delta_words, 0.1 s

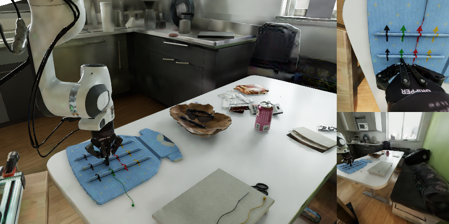R -216 550 735, 0 100 -1, 83 0 56, 1. Camera 572, 0 44 90, 100 0 0

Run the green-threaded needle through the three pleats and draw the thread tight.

R left 1 down 2 away 1 tipaway 0 close 1
